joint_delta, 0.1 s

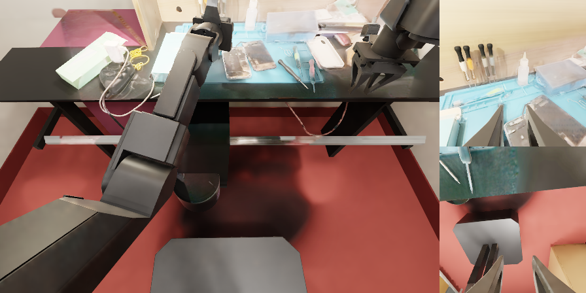R joints -81 51 92 -94 -94 -49 83, 563 -306 88, -11 1 -99, -11 -99 0, 33. L joints 39 5 -17 67 8 -2 -23, 788 11 124, 93 -34 -14, -34 -94 0, 26. Torso joints 120. Base. Camera 219 26 419, 50 0 -86, -1 -100 -1

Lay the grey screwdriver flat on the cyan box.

R500500500500500500500499 L500500500500500500500499 B510502500
